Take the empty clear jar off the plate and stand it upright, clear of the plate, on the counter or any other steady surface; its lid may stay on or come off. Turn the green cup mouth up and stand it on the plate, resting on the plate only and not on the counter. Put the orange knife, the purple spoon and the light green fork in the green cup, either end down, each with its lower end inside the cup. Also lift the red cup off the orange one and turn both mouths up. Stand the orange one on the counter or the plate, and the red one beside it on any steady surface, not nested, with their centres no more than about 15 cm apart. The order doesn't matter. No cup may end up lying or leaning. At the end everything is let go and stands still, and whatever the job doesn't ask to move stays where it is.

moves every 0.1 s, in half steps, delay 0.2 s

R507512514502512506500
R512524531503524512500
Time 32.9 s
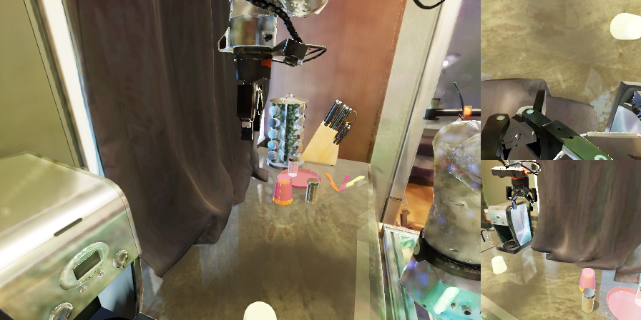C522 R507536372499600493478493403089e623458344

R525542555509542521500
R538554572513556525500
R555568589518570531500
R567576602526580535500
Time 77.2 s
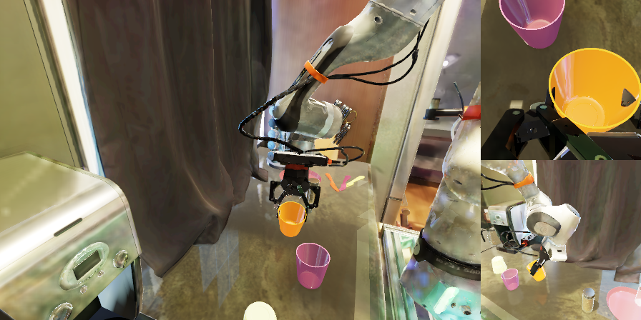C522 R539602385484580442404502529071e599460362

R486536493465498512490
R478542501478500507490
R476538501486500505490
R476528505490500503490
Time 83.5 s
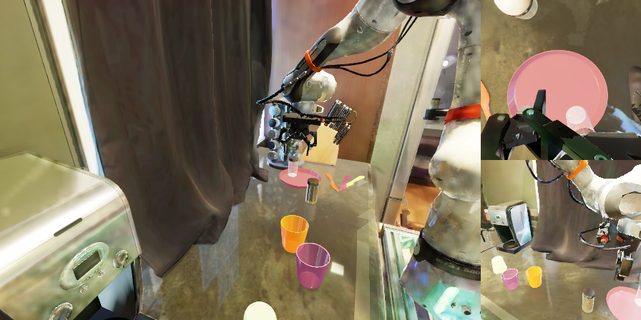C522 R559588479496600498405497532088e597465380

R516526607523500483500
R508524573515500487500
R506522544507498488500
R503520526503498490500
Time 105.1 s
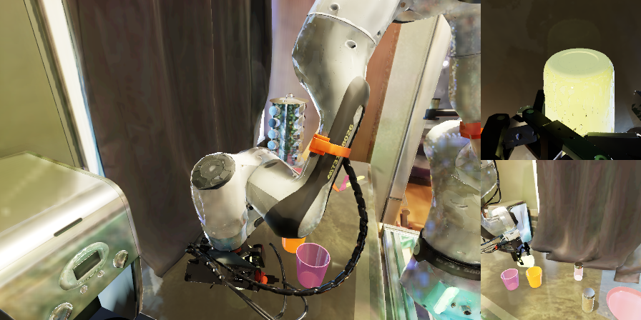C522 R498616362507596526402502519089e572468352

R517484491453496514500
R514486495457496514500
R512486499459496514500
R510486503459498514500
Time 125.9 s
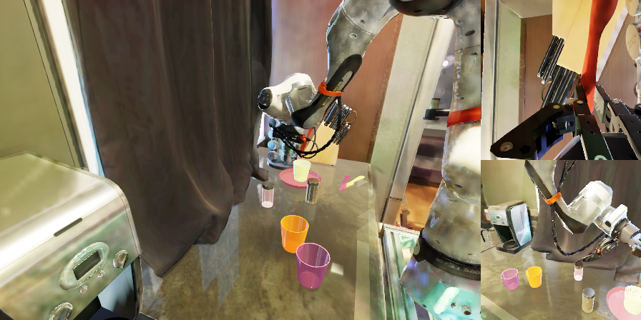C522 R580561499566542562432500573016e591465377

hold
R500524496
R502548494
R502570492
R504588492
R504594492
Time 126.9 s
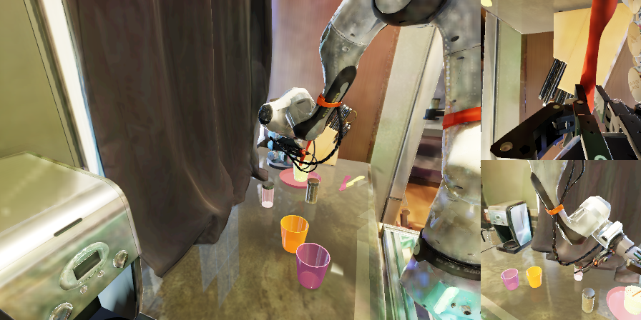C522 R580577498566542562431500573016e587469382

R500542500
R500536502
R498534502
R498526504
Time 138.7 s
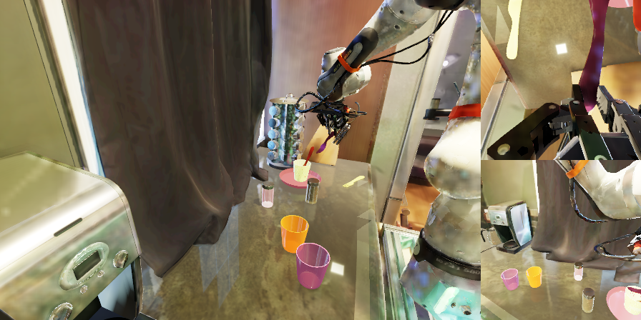C522 R600567501526591531424500565022e606462374

R431400516546516454490
R444440503549514451490
R452474491551512447490
R461504484551510447490
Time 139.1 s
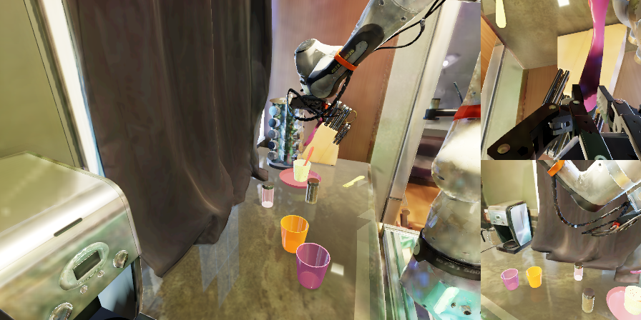C522 R588554501546575547428500570022e603461370

R465524476551508447490
R471524480544506454490
R475518487540504460490
R484500501529502474490
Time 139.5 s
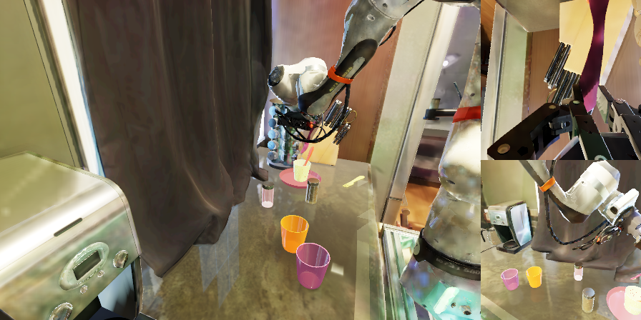C522 R582558495564549559432501573022e597462372

R491486512519500483490
R497476516513500491490
R501470518508500492490
R499470518508500492490
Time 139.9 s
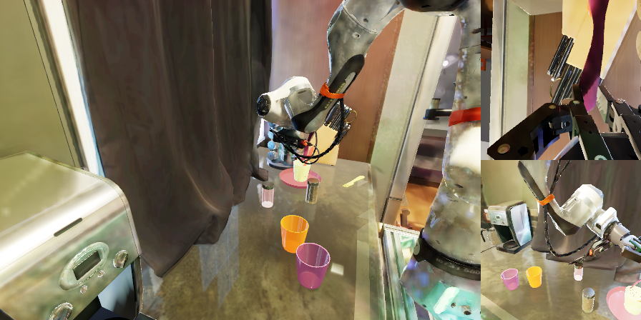C522 R580561493569538562433501574022e592464375

R497470518508500494490
R495476516506500496490
R493484512
R496494506
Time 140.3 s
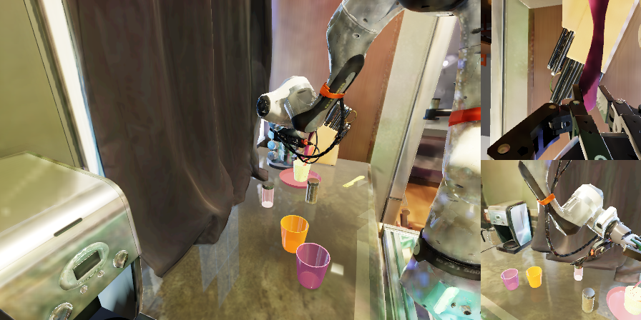C522 R580559494570535563433500574022e591465375

hold
R500504502
R502504502
R502504502
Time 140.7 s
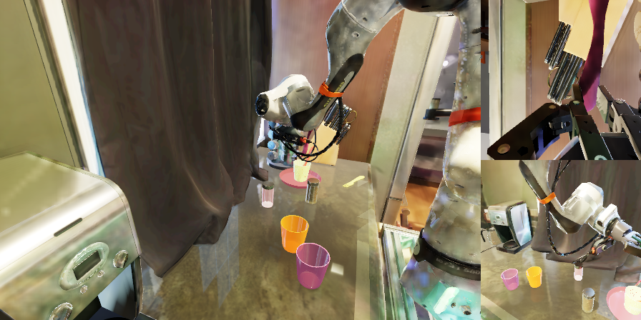C522 R579557495570534563433499574022e591465375

hold
hold
hold
hold
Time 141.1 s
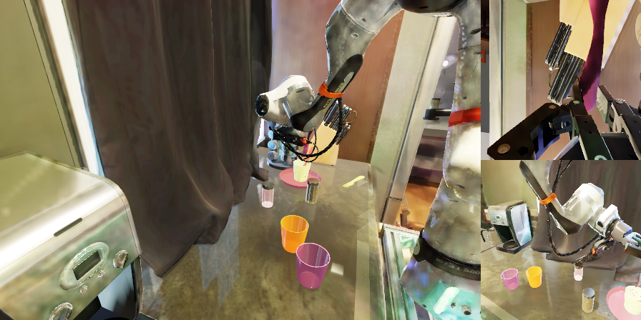C522 R580558495570533563433500574022e591465375

hold
R500522500
R500546500
R500568502
R500582502
R498586504
R498586504
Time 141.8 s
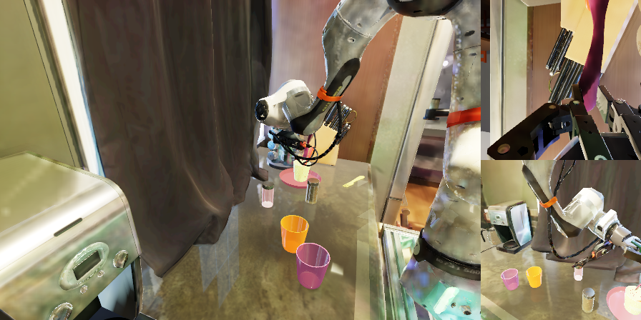C522 R580564495571533563433501575022e588467378

R496574506
R496562508
R496548508
R494540506
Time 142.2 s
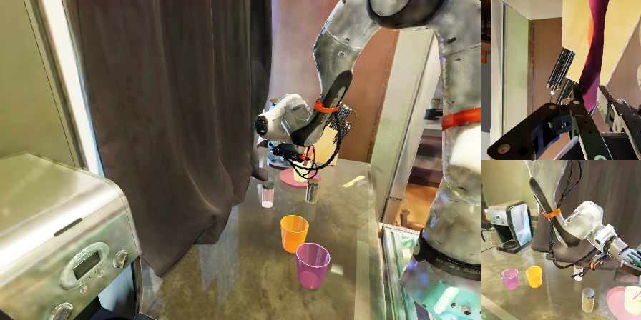C522 R580575494571532563433501574022e584470382

R494536504
R494534504
R496526504
R496520502
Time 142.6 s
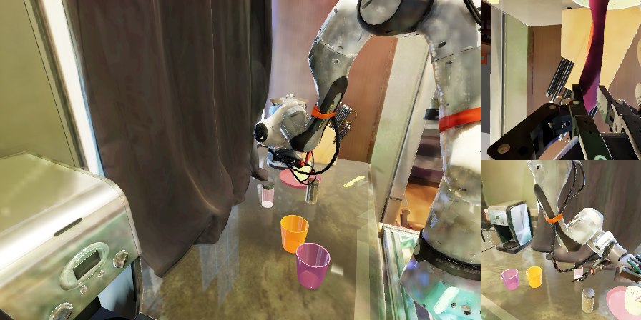C522 R580580495571532563433501575022e582473385

R496512502500498504518
R496510502500498504518
R498508502500498504518
R498508502500498504511
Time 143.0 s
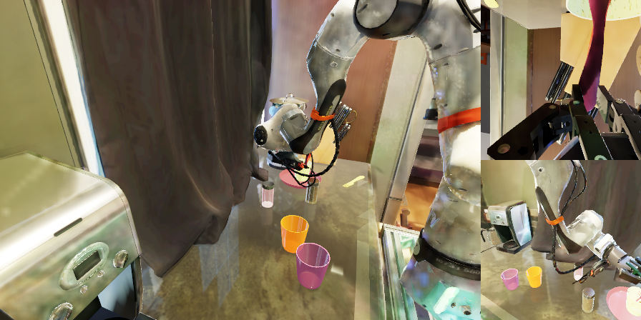C522 R580581495571532563433501574029e581474386

R498508500
R500506500
R502504498
hold
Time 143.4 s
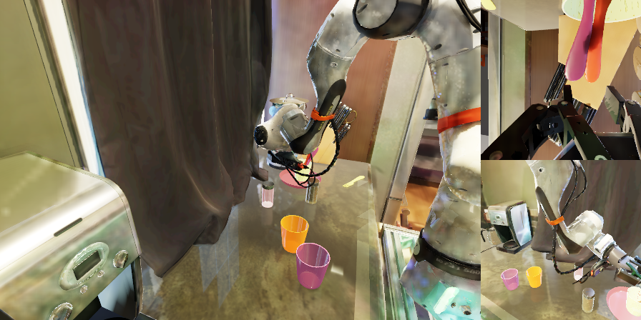C522 R579582495570533564433500574040e581474386

hold
hold
hold
hold
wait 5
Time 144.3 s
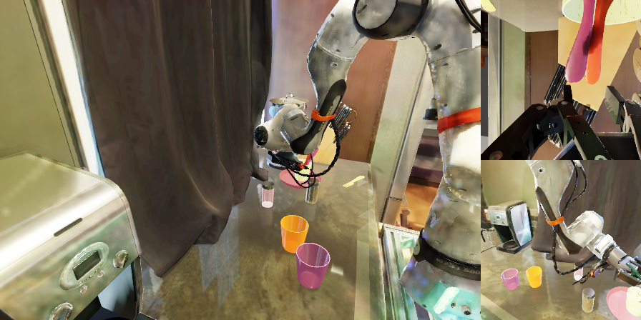C522 R580582495570533564433500574040e581473385

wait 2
R485476485
R472456470498500502500
R492450462487502513520
R523448453475504525520
R576470462460504540517
R622488474449504549508
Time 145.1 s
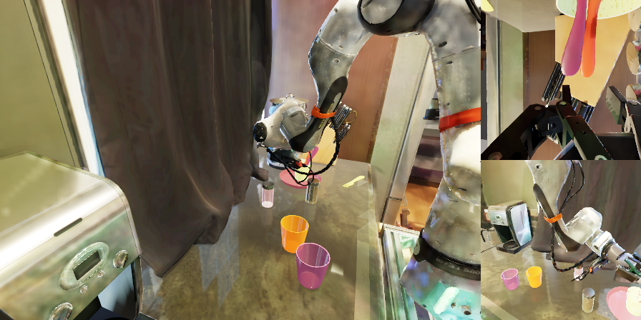C522 R577579493568538563432498574052e586470382

R651496484445504555500
R657500488445504557500
R633498489451502553500
R609498490457502548500
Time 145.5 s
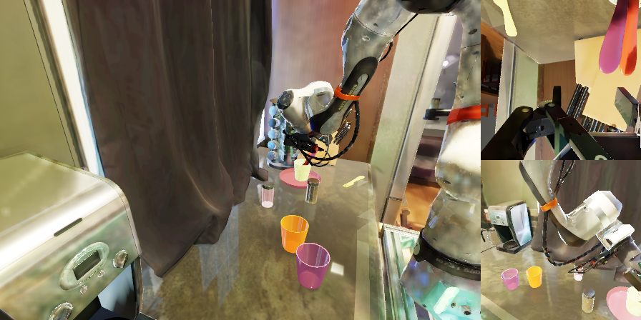C522 R597579492555569547435500576060e599463376

R587504493462500542500
R574514494464498538500
R568526498468498536500
R570534504470498534500
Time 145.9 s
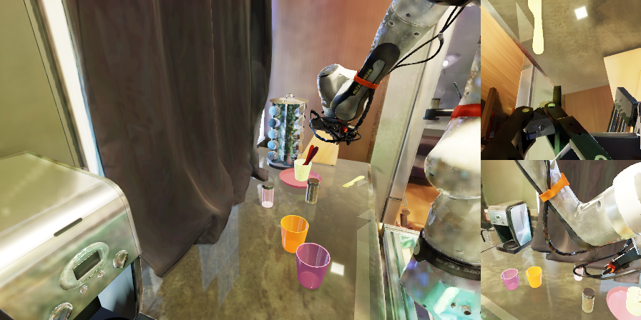C522 R615579491537588530437500578060e608461373

R572554510470498534500
R575572518470498534500
R579598524468498534500
R579620526466498534500
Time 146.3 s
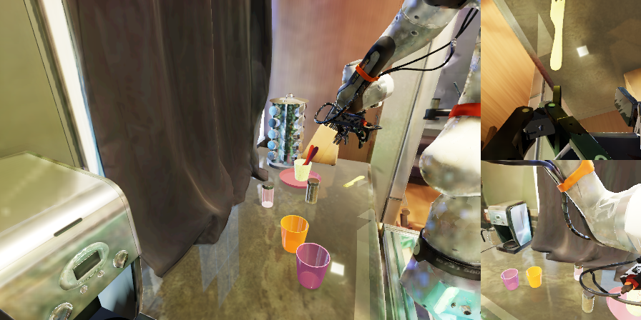C522 R627584489520596517437499578060e611463378

R561630525470498530500
R541632528475498527500
R513626527481496519500
R493618526487496513500
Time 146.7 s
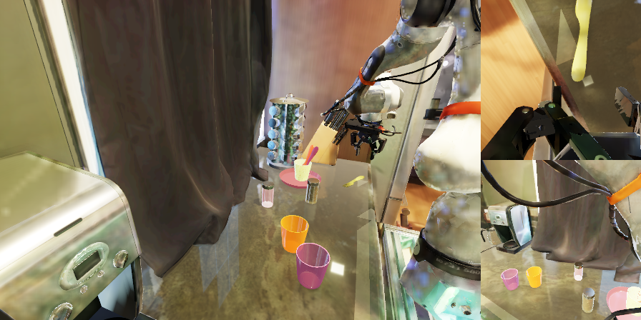C522 R641600490506600505439500579060e612469390

R481596523491496510500
R479576523496498508500
R483558521500498506500
R487544519500498506500
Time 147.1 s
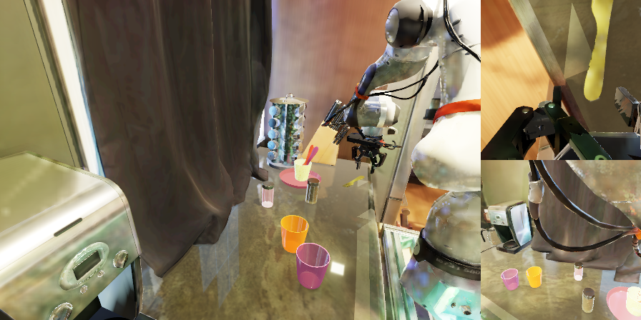C522 R642616490503600499438503578060e613477401

R489536517500498506500
R487530517500498508500
R487522517500498508500
R487516517500498506500
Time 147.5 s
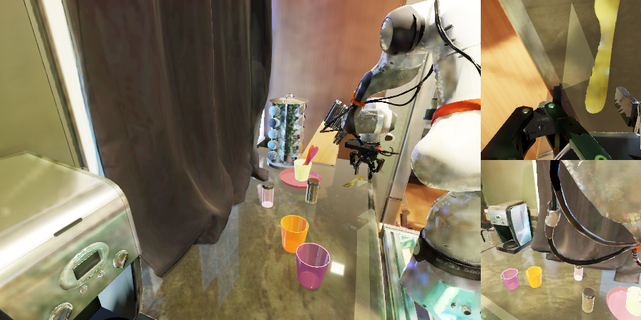C522 R642621490504600499438503578060e613480404

R487512517500498506500
R487510515500498506500
R487510515500498506500
R487510515500498506500
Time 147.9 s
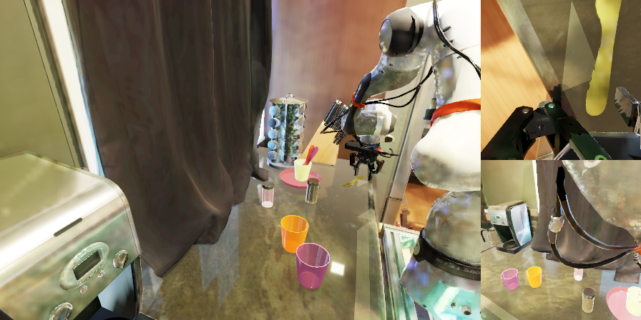C522 R642621491503600499438503578060e613481405

R487510513
R492508508
R496504502
hold
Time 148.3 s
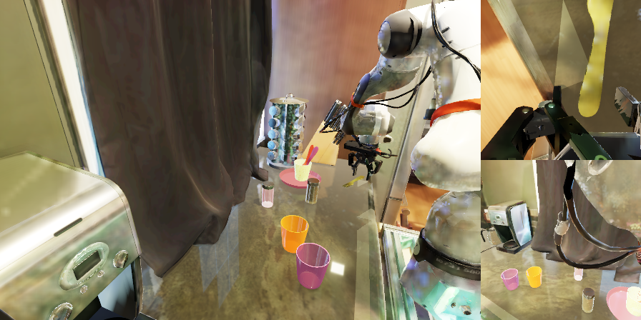C522 R640623493501600500437501578060e613481406

R500496496
R500496496
R498496496
R498496496
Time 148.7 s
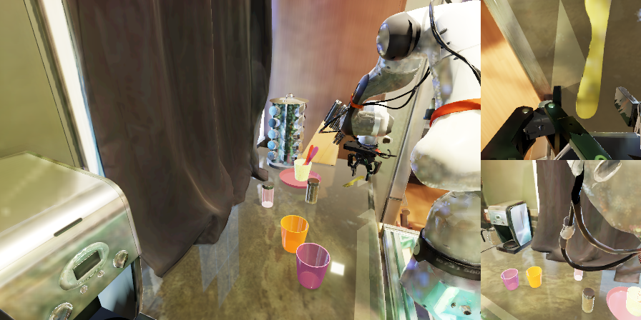C522 R640623493501600499437501578060e613482407

R498498496
R498496498
R498496498
R498496498
R498496498
R498496498500500500460
R498496498500500500460
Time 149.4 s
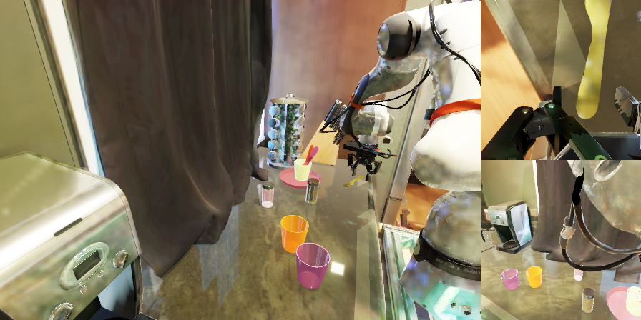C522 R640623493501600499437501578060e614482407

R498498498500500500460
R498498498500500500460
R500500496500500500462
R500502496500500500471
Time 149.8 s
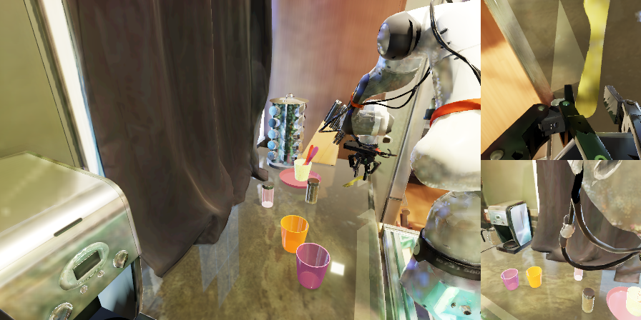C522 R640623493500600499437501578029e614482407

R500502496500500500479
R500502496500500500479
R500502496500500500479
R500502496
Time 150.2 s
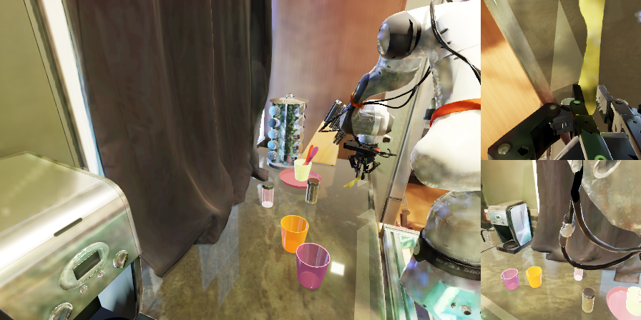C522 R640623493500600499437501578021e614482407

R500502496
R500502496
R500502496
R502474498
R502446500
R500410502
R498382504502500498490
R482360503505500490490
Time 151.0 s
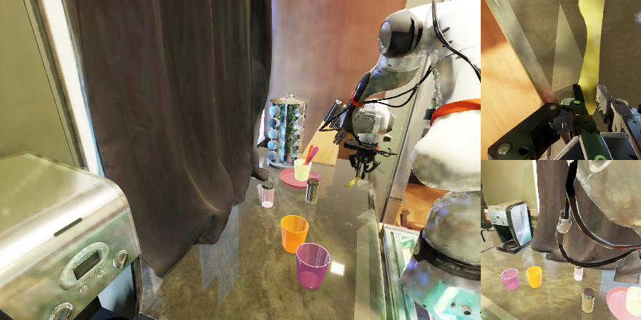C522 R639619493499600499437500578021e613479404

R464352500509500482490
R440350499513500477490
R422350498517500473490
R412354499522500469490
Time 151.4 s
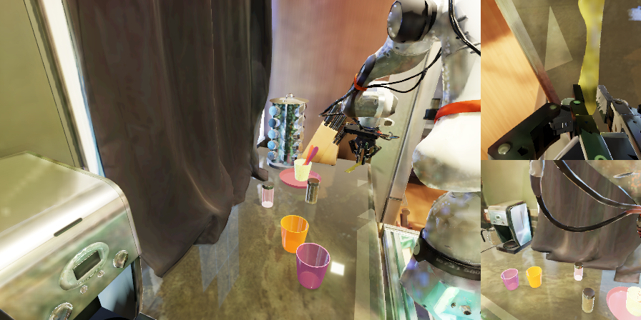C522 R635599495504600504436499577021e611471394

R410356499526502465490
R406366503530502462490
R404372505534502460490
R399378509536502458490
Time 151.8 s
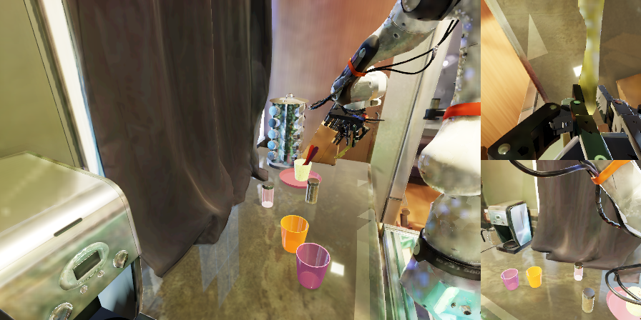C522 R620578496519597516434501575021e608464380

R397378513540502458490
R391384518542502456490
R389388522546502454490
R395430524549502451490
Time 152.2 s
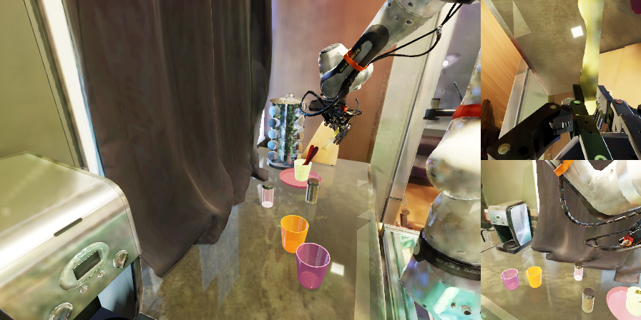C522 R604562496538587532433502574021e607460370

R402466529553502449490
R416510532553502451490
R426542534551502453490
R438554535544500460490
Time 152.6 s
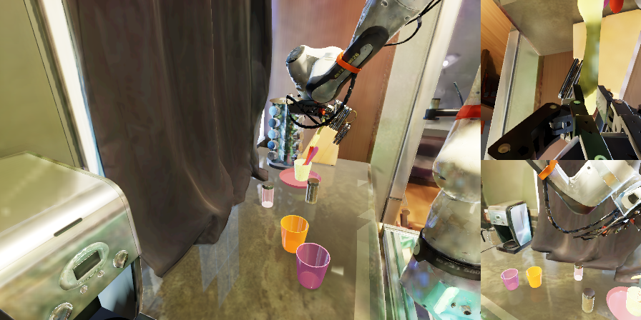C522 R589555495557565549433503574021e602461369

R446550535538500468490
R460526536527498479490
R470502538521498489490
R478486539516498495490
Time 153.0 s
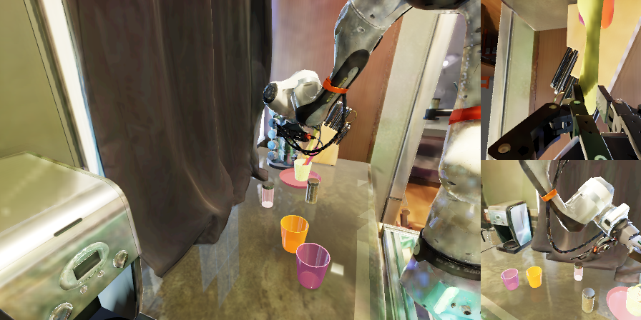C522 R583565495568546557434504575021e594464375

R482478537514498499490
R482480535512498499490
R482484533510498499490
R485490527508498498490
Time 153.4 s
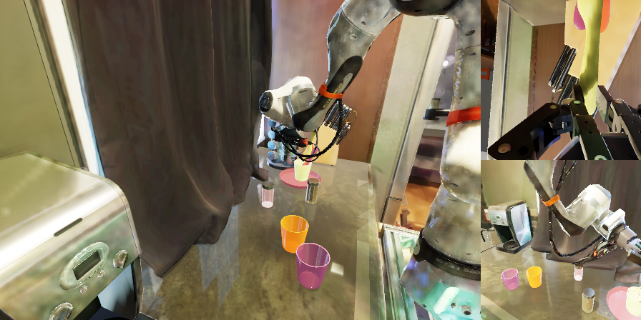C522 R582564496568543559434502575021e591466377

R487498517
R491502510
R496504502
R500500500
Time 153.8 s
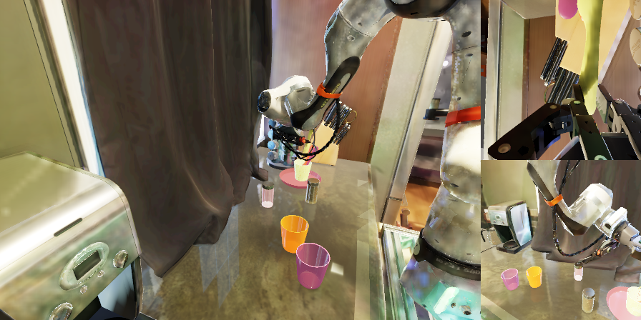C522 R580563500568541561433500575021e590466378

hold
R504496498
R504498498
R502498496
